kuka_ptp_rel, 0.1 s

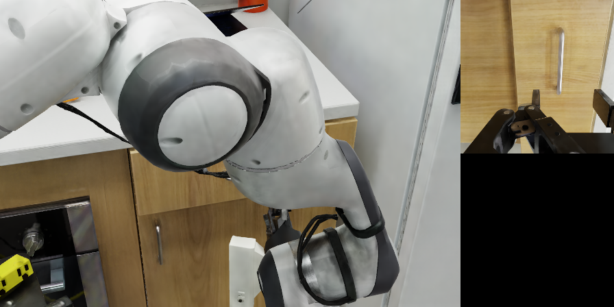R joints -7 65 4 -100 103 99 -76, 608 215 88, 33 94 -4, 1 4 100, 60. Camera 162 -443 735, 40 72 -56, 87 -48 0

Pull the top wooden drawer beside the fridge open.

PTP_REL {A1 0.53, A2 0.82, A3 0.64, A4 1.49, A5 -0.20, A6 0.30, A7 0.57}
GRIP(60.2)
